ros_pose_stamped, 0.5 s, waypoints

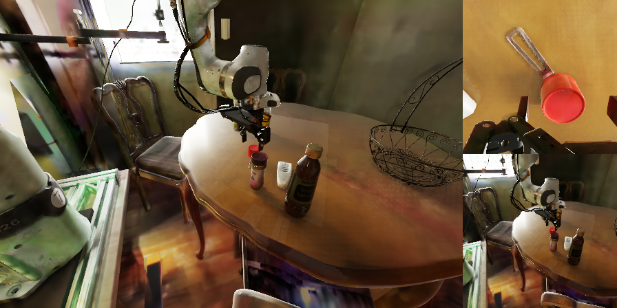R 563 225 51, 9 5 -99, -36 93 1, 83. Camera 257 -315 414, 31 78 -55, 93 -36 1
pose: {position: {x: 0.5625, y: 0.2252, z: 0.0511}, orientation: {x: -0.185, y: 0.981, z: 0.017, w: 0.051}}
gripper: {position: 0.0833}

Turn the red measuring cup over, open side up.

pose: {position: {x: 0.5752, y: 0.2272, z: 0.0317}, orientation: {x: -0.185, y: 0.980, z: 0.012, w: 0.067}}
gripper: {position: 0.0433}
